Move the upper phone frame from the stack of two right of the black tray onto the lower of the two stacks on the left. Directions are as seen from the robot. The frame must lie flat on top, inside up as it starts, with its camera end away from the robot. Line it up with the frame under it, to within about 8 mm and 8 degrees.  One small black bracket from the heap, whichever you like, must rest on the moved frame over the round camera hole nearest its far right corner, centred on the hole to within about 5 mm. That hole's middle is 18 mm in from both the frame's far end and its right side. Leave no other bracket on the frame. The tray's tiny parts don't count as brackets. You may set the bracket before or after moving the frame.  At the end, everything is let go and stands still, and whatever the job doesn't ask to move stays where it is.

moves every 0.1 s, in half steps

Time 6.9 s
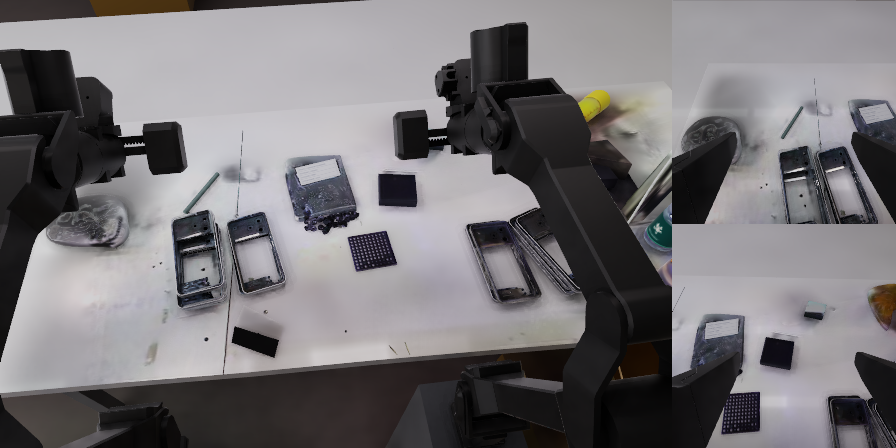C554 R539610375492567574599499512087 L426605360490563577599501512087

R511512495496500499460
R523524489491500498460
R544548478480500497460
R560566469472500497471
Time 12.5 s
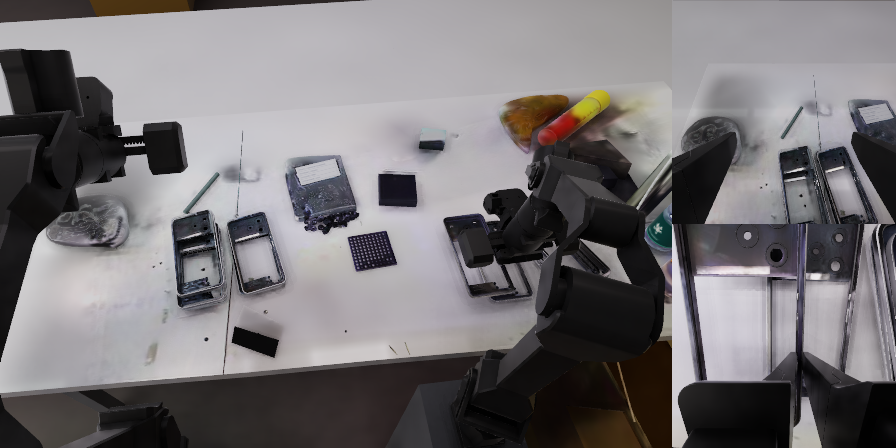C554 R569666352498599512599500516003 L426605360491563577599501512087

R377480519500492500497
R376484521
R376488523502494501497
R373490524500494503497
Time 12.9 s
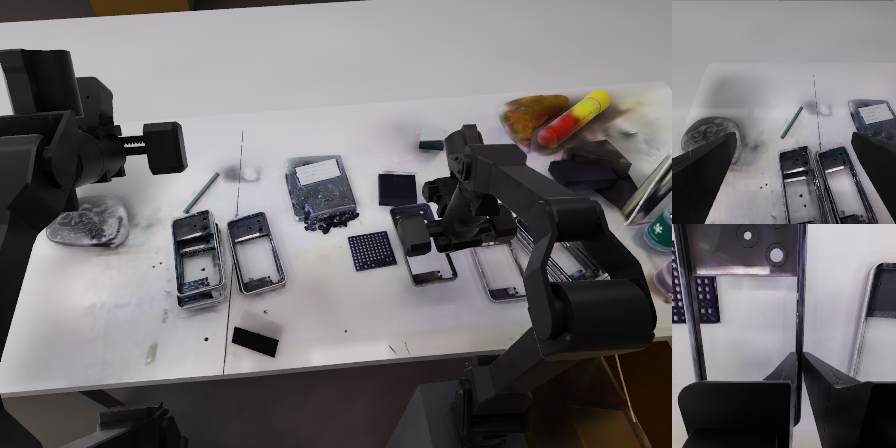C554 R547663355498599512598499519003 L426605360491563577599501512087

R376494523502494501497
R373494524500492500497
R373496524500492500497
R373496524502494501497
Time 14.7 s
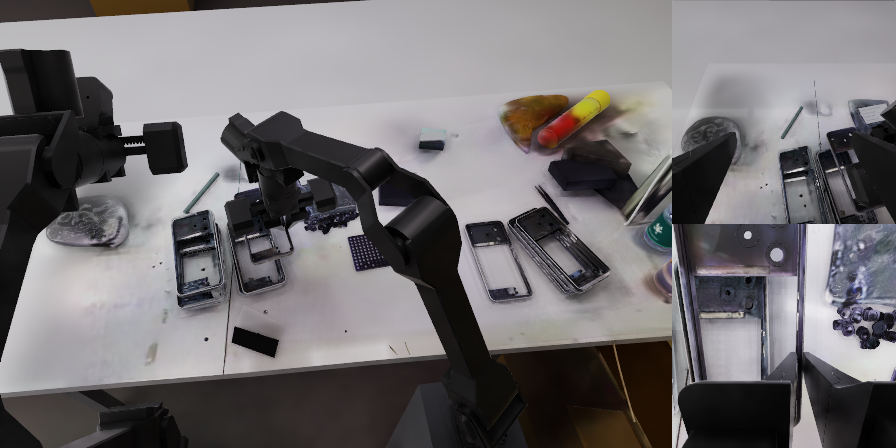C554 R473664369496599513594499533003 L426605360491563577599501512087

R491504481
R486512468
R481514461
R483520463500498500497
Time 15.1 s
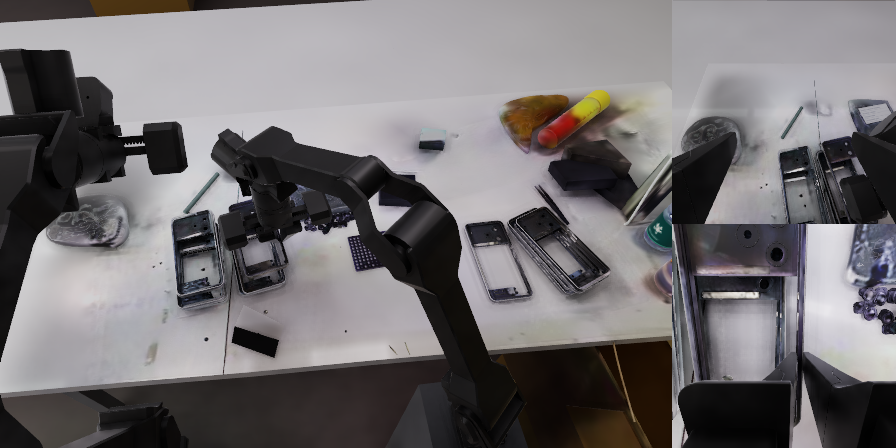C554 R471667362496599513594499533003 L426605360491563577599501512087

R486522468
R495522484
R499520494
R500516500
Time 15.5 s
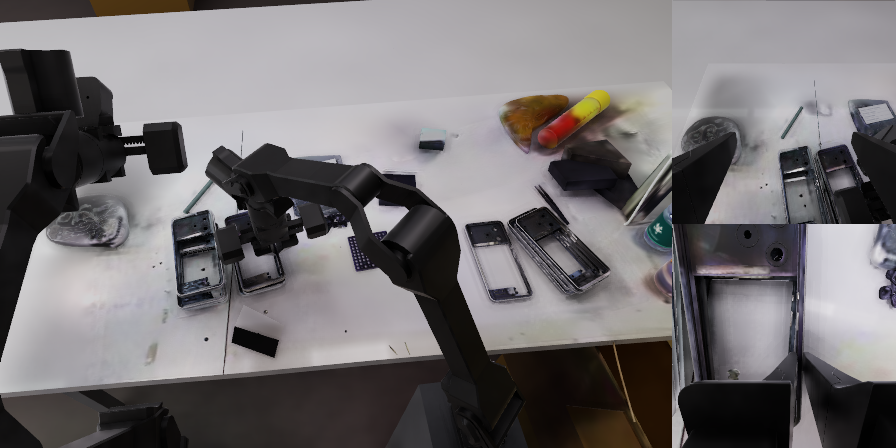C554 R469671359496599513594499534003 L426605360491563577599501512087

R500512500
R499508502
hold
hold
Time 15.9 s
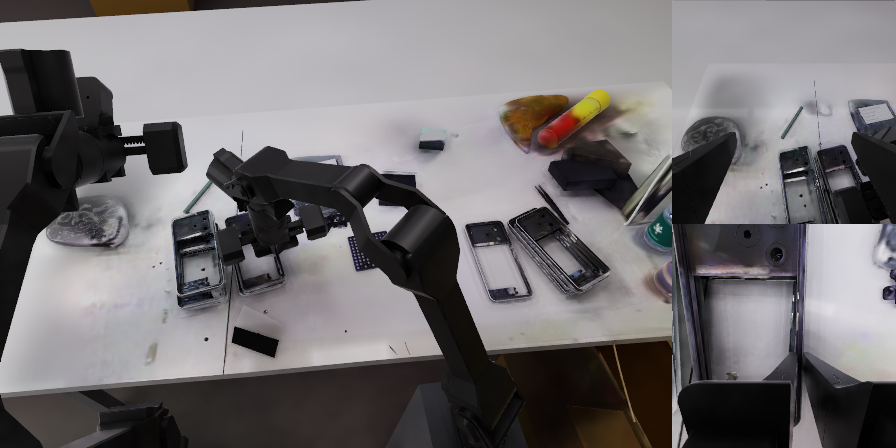C554 R469671359496599513594500534003 L426605360491563577599501512087

hold
R500502500498500499517
R500500500498500499517
R501502498500500500515
hold
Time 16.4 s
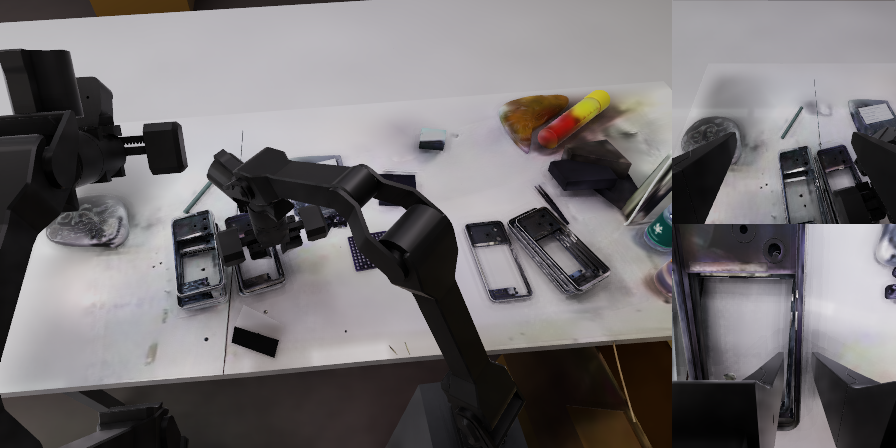C554 R469672359496599513594499534021 L426605360491563577599501512087

hold
hold
hold
R500488500
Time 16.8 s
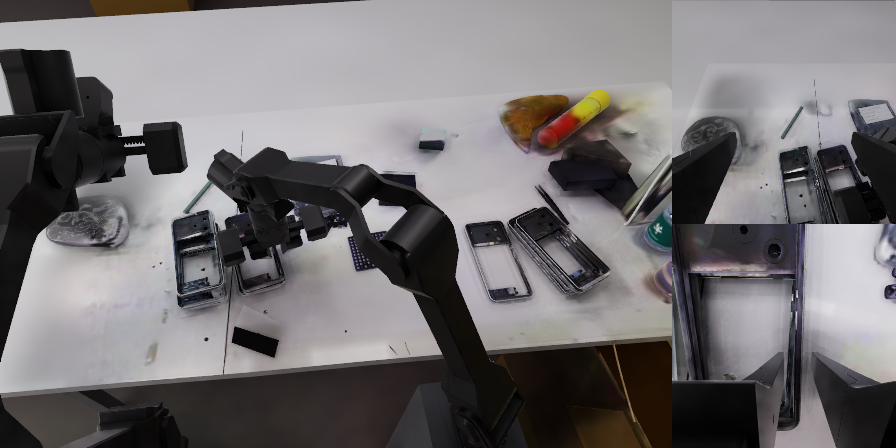C554 R469672359496599513594499534021 L426605360491563577599501512087

R500480500
R504470505
R506468505500498500500
R525476521497484498500
